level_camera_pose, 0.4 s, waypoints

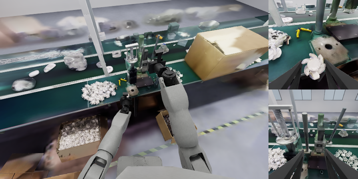R 111 442 529, -29 24 93, 95 -1 30, 47. L -74 834 497, -1 35 94, 100 -1 1, 50. Base. Camera 895, 0 83 57, 100 0 0
R528611382471524593595499530047 L481708374499535594600499501050 B500500500

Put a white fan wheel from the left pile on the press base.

R523606384468521592594500533040 L487708375507535594600499493044
